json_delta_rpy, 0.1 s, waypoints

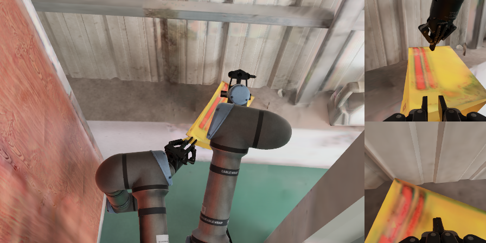R 710 -463 674, 38 -18 -91, -43 -90 0, 1. L 564 -225 686, 53 -79 -30, -83 -56 0, 17. Camera -95 33 2564, 37 -12 -92, -31 -95 0

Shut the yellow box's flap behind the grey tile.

{"right": {"position": {"x": 0.0, "y": -0.1, "z": 1.1}, "rotation": {"roll": -0.1, "pitch": 0.2, "yaw": 0.0}, "grip": 0.00}, "left": {"position": {"x": -5.4, "y": 9.6, "z": -21.9}, "rotation": {"roll": -4.2, "pitch": -2.8, "yaw": -1.0}}}
